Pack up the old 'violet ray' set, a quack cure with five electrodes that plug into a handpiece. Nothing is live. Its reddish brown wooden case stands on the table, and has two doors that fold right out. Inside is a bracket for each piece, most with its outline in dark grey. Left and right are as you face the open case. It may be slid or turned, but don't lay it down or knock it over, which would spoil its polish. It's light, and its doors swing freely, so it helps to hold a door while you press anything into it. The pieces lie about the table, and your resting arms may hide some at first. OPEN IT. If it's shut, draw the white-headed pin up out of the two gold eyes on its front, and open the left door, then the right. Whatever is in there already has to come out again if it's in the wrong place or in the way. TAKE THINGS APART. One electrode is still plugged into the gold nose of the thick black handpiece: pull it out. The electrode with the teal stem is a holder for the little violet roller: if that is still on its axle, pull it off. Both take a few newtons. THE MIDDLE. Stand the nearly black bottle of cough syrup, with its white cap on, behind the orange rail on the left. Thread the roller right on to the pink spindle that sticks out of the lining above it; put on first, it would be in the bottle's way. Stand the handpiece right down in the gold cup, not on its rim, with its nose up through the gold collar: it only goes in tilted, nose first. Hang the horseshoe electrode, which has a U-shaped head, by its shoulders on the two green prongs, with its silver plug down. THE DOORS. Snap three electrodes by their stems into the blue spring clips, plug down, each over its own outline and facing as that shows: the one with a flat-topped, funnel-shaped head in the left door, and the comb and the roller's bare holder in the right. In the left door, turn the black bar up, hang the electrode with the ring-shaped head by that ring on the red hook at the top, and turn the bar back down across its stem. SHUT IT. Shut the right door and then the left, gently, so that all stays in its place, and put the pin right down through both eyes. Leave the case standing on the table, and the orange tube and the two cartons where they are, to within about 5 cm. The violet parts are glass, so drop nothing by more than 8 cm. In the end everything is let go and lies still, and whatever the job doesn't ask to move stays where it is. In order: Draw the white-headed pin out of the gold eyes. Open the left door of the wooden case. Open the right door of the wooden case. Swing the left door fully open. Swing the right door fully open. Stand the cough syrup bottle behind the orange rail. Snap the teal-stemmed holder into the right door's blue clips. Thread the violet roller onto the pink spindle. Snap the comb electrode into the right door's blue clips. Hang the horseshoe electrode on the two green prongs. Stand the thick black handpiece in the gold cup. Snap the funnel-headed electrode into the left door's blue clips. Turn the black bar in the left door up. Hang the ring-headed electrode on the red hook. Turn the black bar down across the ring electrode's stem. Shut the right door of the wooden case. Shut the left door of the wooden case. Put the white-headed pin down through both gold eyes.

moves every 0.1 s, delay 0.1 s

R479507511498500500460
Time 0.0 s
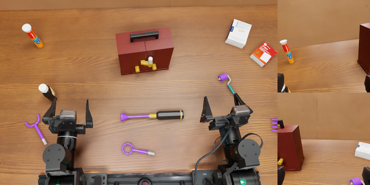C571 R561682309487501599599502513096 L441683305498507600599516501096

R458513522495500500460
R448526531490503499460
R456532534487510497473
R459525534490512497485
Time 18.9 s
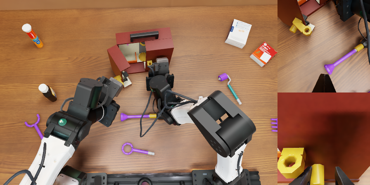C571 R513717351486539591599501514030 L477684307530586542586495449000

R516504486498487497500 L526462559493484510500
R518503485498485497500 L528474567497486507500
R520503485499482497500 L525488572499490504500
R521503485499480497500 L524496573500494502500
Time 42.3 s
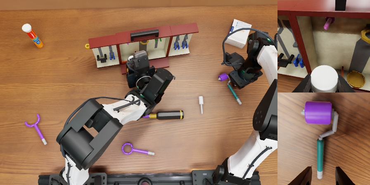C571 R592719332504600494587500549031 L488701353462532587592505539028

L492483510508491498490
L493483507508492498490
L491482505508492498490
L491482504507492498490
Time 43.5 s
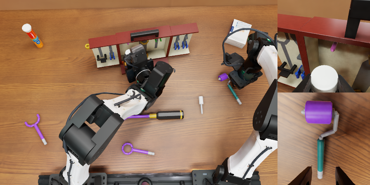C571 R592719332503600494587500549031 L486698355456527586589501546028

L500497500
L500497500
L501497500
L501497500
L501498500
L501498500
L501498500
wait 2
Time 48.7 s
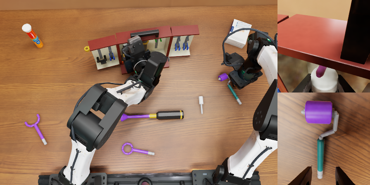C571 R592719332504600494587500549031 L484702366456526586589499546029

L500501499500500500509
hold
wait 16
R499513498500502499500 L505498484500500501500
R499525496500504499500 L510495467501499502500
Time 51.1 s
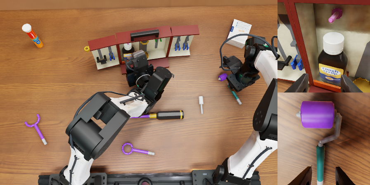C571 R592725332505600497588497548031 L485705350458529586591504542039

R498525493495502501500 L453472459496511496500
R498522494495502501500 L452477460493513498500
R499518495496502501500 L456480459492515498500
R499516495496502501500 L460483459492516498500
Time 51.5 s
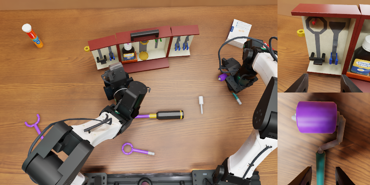C571 R592728331504600497588498548031 L467698334467535588594502535039

R499515495496502501500 L462483459493517497500
R499514496496502501500 L464484460493518497500
R499514496496502501500 L466484460494519497500
R499514496496502501500 L469483460494520497500
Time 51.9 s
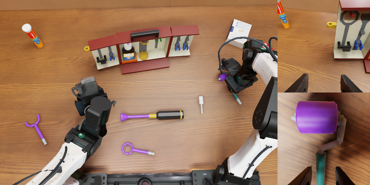C571 R592729331504600496588498548031 L448693318477545586597501525039

R499511497497502501500 L476475466497521498500
R500505499 L484467473501522498500
L496473484501521498500
L505476492502520498500
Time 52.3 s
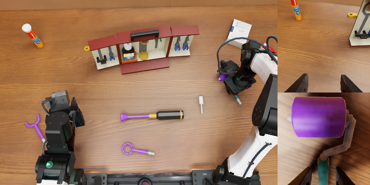C571 R592732330504600493588500547031 L434689306485551585598498519039

L512481498503517499500
L512482501504513501500
L510480502505509501500
L506480502505506502500
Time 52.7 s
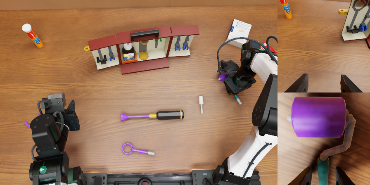C571 R592732330504600493588500547031 L437689305496553585600496507039

L503481502505504502500
L502481501505503502500
L501485501504502501500
L501492500
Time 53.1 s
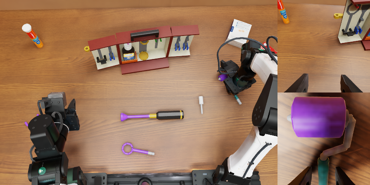C571 R592732330504600493588500547031 L437685306498550587600497504039

L500497500
hold
hold
hold
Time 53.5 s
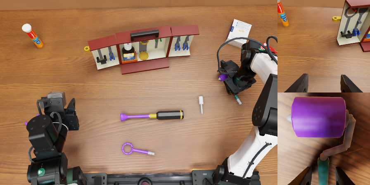C571 R592732330504600493588500547031 L437685306498549587600497504039

hold
hold
R500501500500501500468
R500501500500501500468
R500501500500500500490
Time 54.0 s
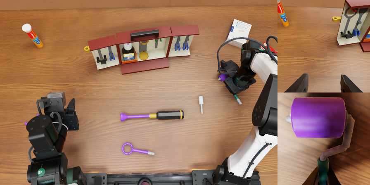C571 R592732330504600493589500546010 L437685306498549587600497504039

R500501500500500500490
R500501500500500500490
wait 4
R502475507504500498490 L522506503503502498506
R505449514508500497490 L544511507505504496506
R489438517510494501490 L558518508505504494500
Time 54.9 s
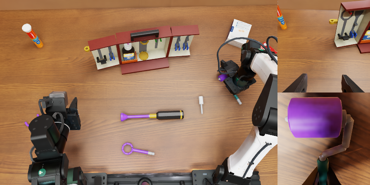C571 R591730328503599490589502546010 L446682307507543590600497494044

R474433523515489505490 L553528507501499494500
R458446514513484509490 L548525508502496494500
R443460504509480514490 L545523507503495495500
R438459507511478515490 L544520506505496496500
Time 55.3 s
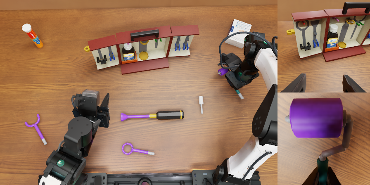C571 R583716331498600499584502554010 L470683311521533592598489482044

R439453513514478516490 L544519506505497496500
R439451512514478516490 L548512507507499497500
R438451511514478516490 L553505509508501497500
R437451509514478517490 L555505509508502498500
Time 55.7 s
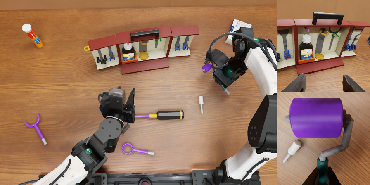C571 R566708333484599504571509570010 L491684315528521594596483476044

R437450507514478517490 L558501509509503496500
R437449506514478518490 L558506508508505498500
R436449505514477518490 L557512508506507501500
R441463503510480517490 L538511515504504503500
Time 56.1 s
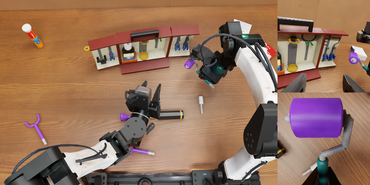C571 R549700334469595506555512583010 L512682320535508593592478467044

R447478501505482515490 L520508520502501503500
R463484500503488511490 L509500516501501501500
R476487501502492508490 L505495512502501500500
R486487501503494506490 L504498505
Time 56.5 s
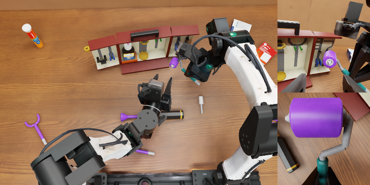C571 R538698334459591504544516589010 L517681326535505593592478467044

R488486502504495505490 L503504501
R489486502504495504490 L502507499
R490486501503496504490 L502507499
R491488502503497503490 L502507499
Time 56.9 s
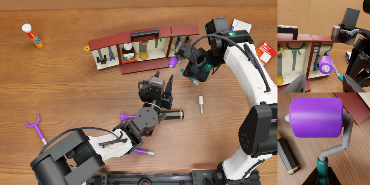C571 R537696334457590504541516590010 L517681327536505593592479466044

R494491501502498502490 L501506499
R497494500 L500504499
R499496500 L500503499
R500498500 L500503499
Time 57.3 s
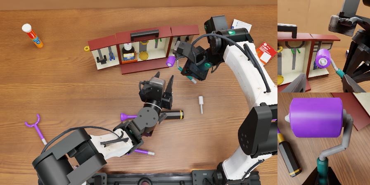C571 R535695334456589504539516591010 L518682327536505593592480465044

L499503499
L499502499
L499502499
L499502499
L499502499
L499502499
L499502499
L499502499
L499502499
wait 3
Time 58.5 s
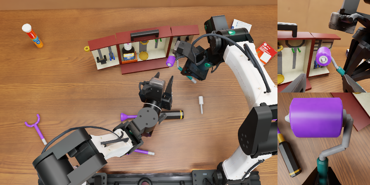C571 R535695334455589504539515591010 L517682327536505593592480465044

hold
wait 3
L503501509500500499500
L506503518499501498500
L508504523
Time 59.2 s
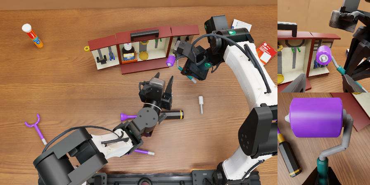C571 R535694334455589504539515591010 L517685328536507593592481465044

L510497524500502497500
L511494521501502497500
L511493519501501497500
L510493518501501497500
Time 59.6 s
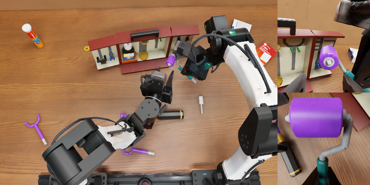C571 R535694334456589504539515591010 L519686334537507592591481465044

L509492518501500497500
L507492515501500497500
L506493511
L505493508
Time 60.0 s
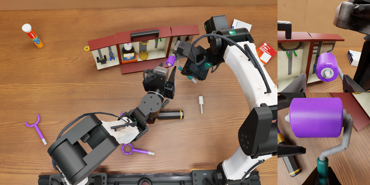C571 R535694334456590504539515591010 L521685337538506592591480464044

L504493507
L503494507
L503494507
L503494506
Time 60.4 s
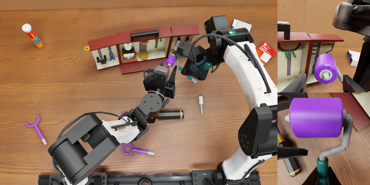C571 R535694334456590504539515591010 L521685338538506592591480464044

L502495505
L501498503
hold
hold
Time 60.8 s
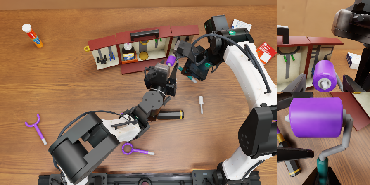C571 R535694334456590504539515591010 L522684339538505592591479464044

hold
L500499500500500500460
L500500500500500500460
L500500500500500500476
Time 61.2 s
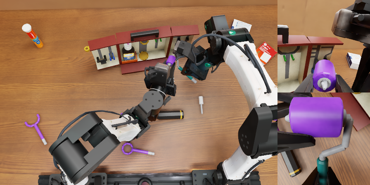C571 R535694334456590504539515591010 L522684339538505592591478464026

L500499500500500500476
L499499500500500500476
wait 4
R505500504502501499490 L497498495
R508501507503501498490 L496498491
R511502508503502497490 L494497488
R512502509503502496490 L493497485
R511502508503502496490 L494497486
R513502510503502496490 L494498487
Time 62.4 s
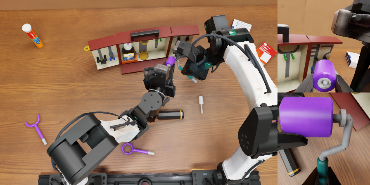C571 R536694335456590505540514591010 L521684337539506592590478463026

R515502512504503495490 L494498486
R515502512504503495490 L495498487
R514501512504503496490 L495497487500499499490
R513501512503503496490 L496496488
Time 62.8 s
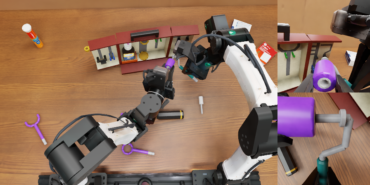C571 R537695336458591506540512591010 L521684336539506592590479463026

R512501512503502497490 L496496489
R512501512503502497490 L497496490
R511500512503502497490 L497496491
R511500512503502497490 L497496491
R511500512503502497490 L497496491
R511500512503502497490 L497496491
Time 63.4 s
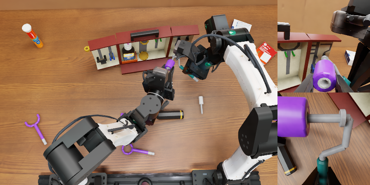C571 R537695336459591507541511591010 L521684334539506592590478463026

R509501510502502498490 L497496494
R505502507 L497499497
R500504502
R497504500
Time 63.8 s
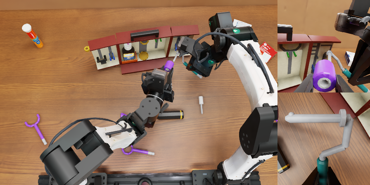C571 R540694339462592511543507590010 L520683333538506592591478464026

R498503499
R498502499
R498501499
R498500499
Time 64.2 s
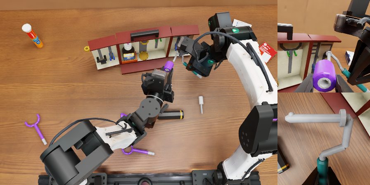C571 R540695339462592510543508590010 L520683333538505592591478464026

R498500499
R498500499
R498500499
hold
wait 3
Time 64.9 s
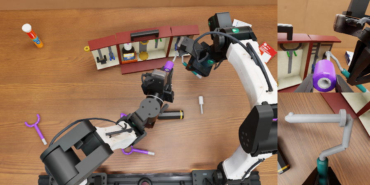C571 R540695339461592510543508590010 L520683333538505592591478464026

R499502501502503504490 L493502497501499502490
R499503503505507507490 L485503493503497504490
R501507500507512509490 L470512504501488508490
R504504497509517510490 L459519518500481512490
R505500498510519511490 L455512528501475511490
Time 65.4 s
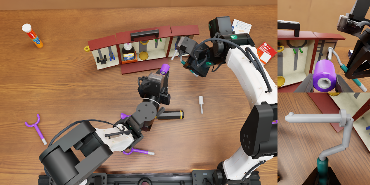C571 R539699343456586524548500588010 L515685332533506594593481469026

R505500498510520511490 L452508534502472511490
R508505498509521510490 L452509533502472511490
R509509498508523509490 L451507533502472511490
R508509498508522510490 L450510533501472511490
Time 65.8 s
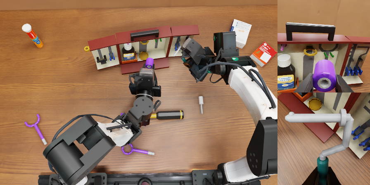C571 R539700347453574547562491578010 L501688340507506600599490493026

R507509498508522510490 L451511533501473511490
R506510498508522510490 L463510532500481508490
R508510499508523511490 L474509530499489506490
R508517499506522511490 L486504522499494504490
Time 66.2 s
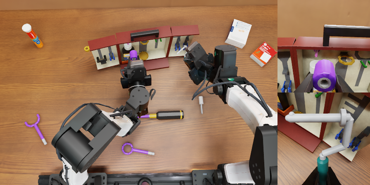C571 R541703350456559567577486562010 L489690349487505599599496513026

R508523498504522510490 L493503515499497503490
R509524500505523510490 L497504510499498503490
R510527500505523510490 L497505509499498503490
R512525500505524511490 L497504509499498503490
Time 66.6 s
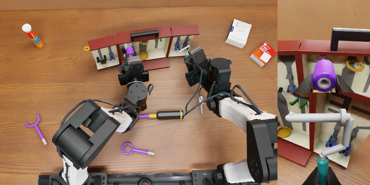C571 R541705352463542583588487546010 L488690350485504599599496515026

R513522500506524511490 L497504508499498503490
R514520501506524511490 L497503506499499503490
R516520502507524511490 L498503504
R515514511510524511490 L499502502
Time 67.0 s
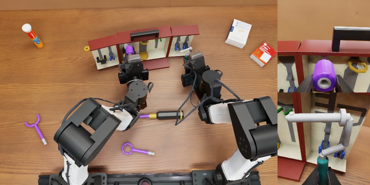C571 R541708356475525594596492528010 L487691352483505599599499517026

R513509518512524511490
R516507524507520508490
R519503528504517506490
R516497522503512504490
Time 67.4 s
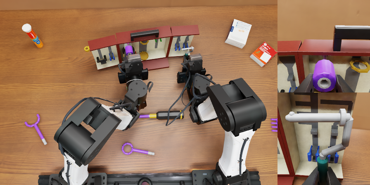C571 R542712363489514598599497512010 L487691352483505598599500517026

R511497516502509503490
R509499508501507503490
R509499504501506503490
R509500501500505502490
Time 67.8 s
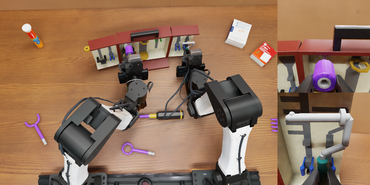C571 R543711366492512599600497509010 L487691352484505599599500517026

R508498501500505502490
R508497501500505502490
R508497501501505502490
R507497501501504502490
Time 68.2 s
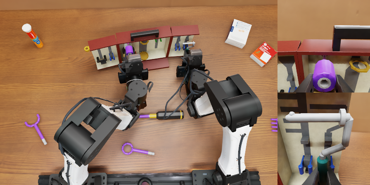C571 R544712366493513599600498507010 L487691352484505599599500516026

R505497501501503502490
R503497501
R502497501
R501497501
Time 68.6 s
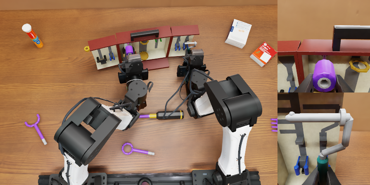C571 R545712366496513599600499504010 L487691352484505599599500516026

R500497501
R500498501
hold
hold
hold
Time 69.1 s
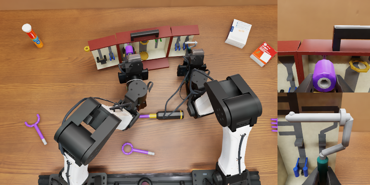C571 R545711366496512599600499504010 L487691353484505599599500516026

hold
L499501503
L499502505
L499502508
L499501508
L500500506
L500500503
